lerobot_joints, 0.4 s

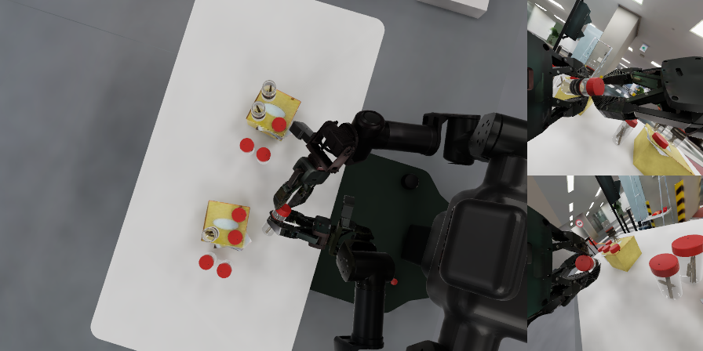R joints 2 -10 10 -113 -138 24 -70, 386 27 148, 27 79 -55, -68 -24 -69, 42. L joints -15 31 -75 -119 3 56 68, 408 65 125, 100 2 -7, -5 -55 -83, 38. Camera 441 39 1372, 2 -6 -100, -95 -31 0
{"right_j1.pos": 1.7, "right_j2.pos": -9.9, "right_j3.pos": 10.3, "right_j4.pos": -112.8, "right_j5.pos": -138.3, "right_j6.pos": 23.6, "right_j7.pos": -70.1, "right_grip.pos": 44, "left_j1.pos": -15.4, "left_j2.pos": 31.3, "left_j3.pos": -74.8, "left_j4.pos": -118.8, "left_j5.pos": 3.1, "left_j6.pos": 56.2, "left_j7.pos": 67.8, "left_grip.pos": 40}

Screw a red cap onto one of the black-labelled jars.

{"right_j1.pos": 3.7, "right_j2.pos": -8.2, "right_j3.pos": 11.1, "right_j4.pos": -116.0, "right_j5.pos": -140.3, "right_j6.pos": 12.0, "right_j7.pos": -72.1, "right_grip.pos": 38, "left_j1.pos": -15.3, "left_j2.pos": 31.6, "left_j3.pos": -74.7, "left_j4.pos": -118.5, "left_j5.pos": 3.1, "left_j6.pos": 55.8, "left_j7.pos": 67.9, "left_grip.pos": 24}
